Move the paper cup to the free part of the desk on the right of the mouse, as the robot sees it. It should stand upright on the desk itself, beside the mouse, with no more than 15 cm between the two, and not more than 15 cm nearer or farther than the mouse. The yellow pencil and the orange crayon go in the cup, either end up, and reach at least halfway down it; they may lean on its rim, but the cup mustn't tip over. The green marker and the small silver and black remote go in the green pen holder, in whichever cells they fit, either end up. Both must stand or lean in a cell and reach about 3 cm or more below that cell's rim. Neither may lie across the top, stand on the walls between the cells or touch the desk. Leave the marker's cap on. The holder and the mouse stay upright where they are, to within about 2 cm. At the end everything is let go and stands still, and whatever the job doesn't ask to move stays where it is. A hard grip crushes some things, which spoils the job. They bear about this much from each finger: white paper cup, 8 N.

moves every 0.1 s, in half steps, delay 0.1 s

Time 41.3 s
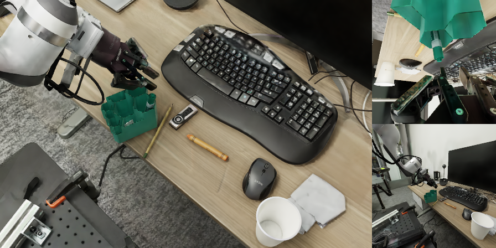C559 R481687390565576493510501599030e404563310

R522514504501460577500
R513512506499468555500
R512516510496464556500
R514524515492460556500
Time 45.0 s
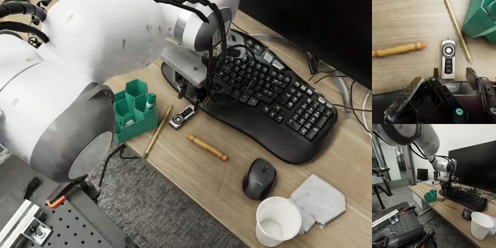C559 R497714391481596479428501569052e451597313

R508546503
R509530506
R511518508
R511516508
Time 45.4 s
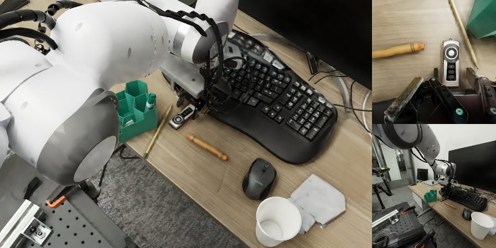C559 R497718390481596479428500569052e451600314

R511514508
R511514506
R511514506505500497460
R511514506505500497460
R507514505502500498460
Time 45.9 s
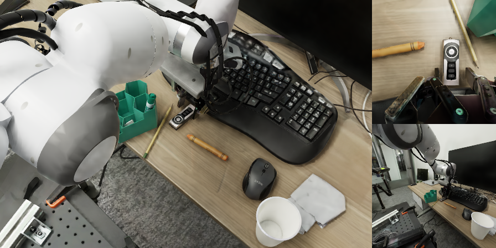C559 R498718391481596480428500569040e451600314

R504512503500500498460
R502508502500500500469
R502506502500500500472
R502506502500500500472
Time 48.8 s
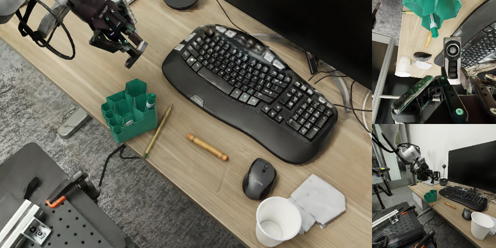C559 R468667394570564470537503593028e406565311

R496578497476536437490
R510576504482526454490
R513542504491516472490
R513504504496512485490
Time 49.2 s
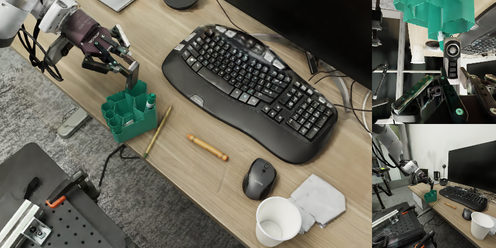C559 R467683392579540454549502587028e399583326

R508474503499508492490
R500460500501506496490
R497462495500506498490
R495468491
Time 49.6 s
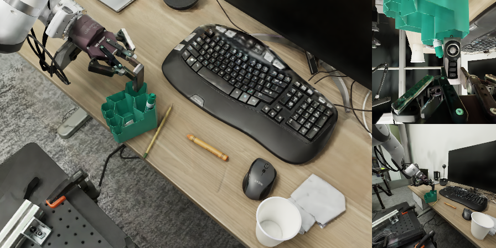C559 R469682394580538453551500586028e399589329

R494476489
R494484489
R493492491
R493498493
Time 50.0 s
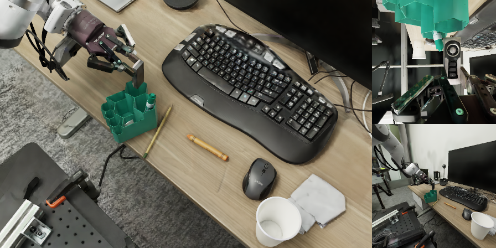C559 R469679394579537452552499585028e399588329

R493502491
R495504491
R497504493
R499504496
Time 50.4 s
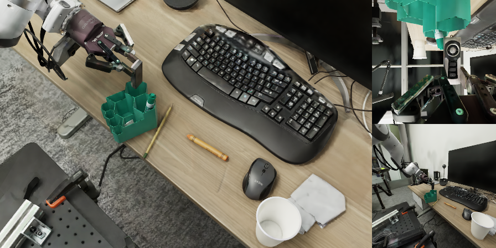C559 R468679393579537451552500585028e399587328

hold
hold
hold
R502502502
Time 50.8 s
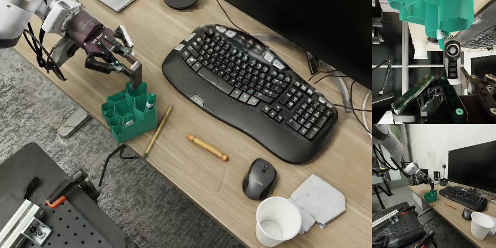C559 R468679393579537451552501585028e399587328

R502502502
R502502502
R502502502
R502502502
R502502502
R501522504
R503542507
R501560508
R501574508
R498582512
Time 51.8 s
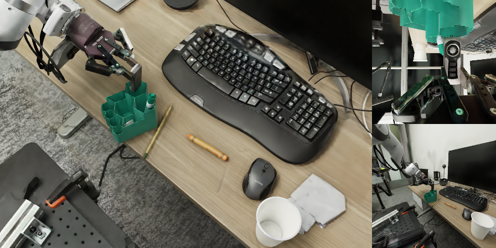C559 R467684392578539452552502586028e399589329

R497584516
R499566518503502494490
R501548516505502495490
R502530513505504495514
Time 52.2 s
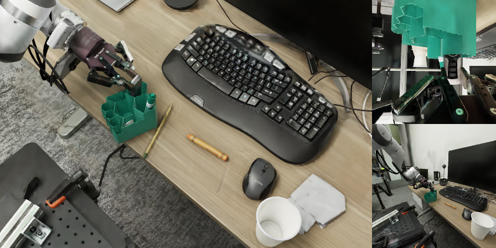C559 R467693393579538452551504586028e399594331

R502520511505504495512
R502514511505504495512
R503512509505504495506
R503514509505504495500
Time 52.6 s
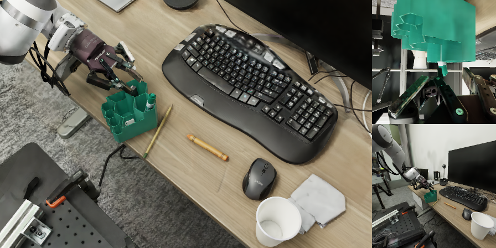C559 R467694393579538452551503586040e399596331

R503514509505504495500
R503512507
R503510505
R502504502
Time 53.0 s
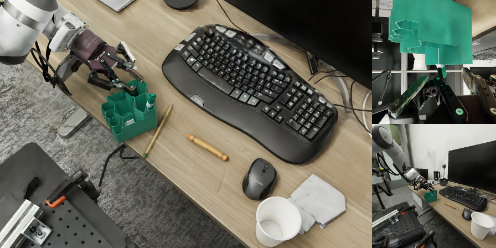C559 R467696394579539452552500585040e399597332

hold
R498494498
R498494498
R498494498
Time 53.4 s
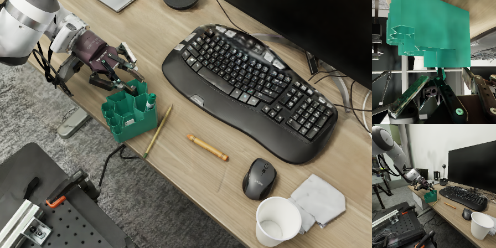C559 R467696394579538451553500585040e399599332

R498496498
R498498498
R498498498
R498498498
hold
R489480502
R480464509
R480430509501498506500
R483402507504498511500
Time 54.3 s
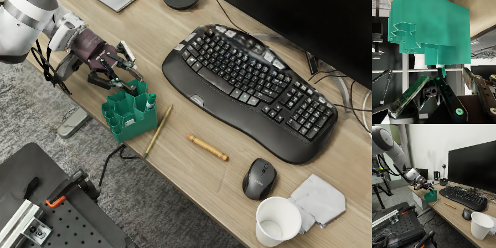C559 R466693395579538451553499585040e399596331

R531416473517498533500
R578440434528500551500
R616470406537500567508
R631488387544500577508
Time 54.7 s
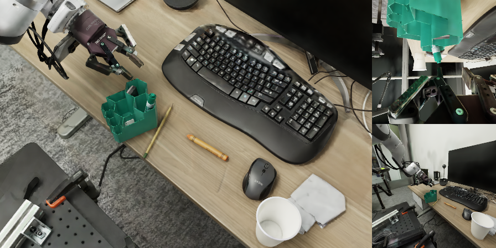C559 R473684394570555456554499584042e406582324

R620494383547498581506
R596498389549496580500
R578496400549494578500
R570496411550494576500
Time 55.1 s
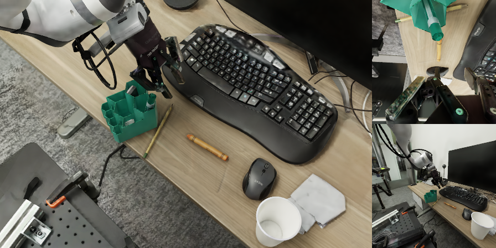C559 R495684379540587471556502583048e423565307

R573498419550494574500
R580500427552496572500
R590510428553496568500
R597520432554496566500
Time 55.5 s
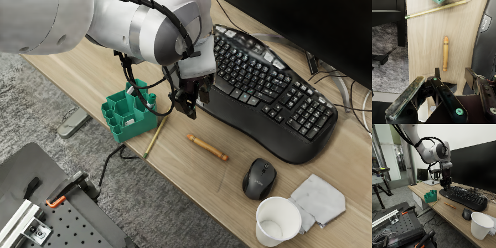C559 R507684366501600495557504582048e436560293

R600550440552496566500
R598582450551496568500
R572612480545498558500
R546634504538498549500
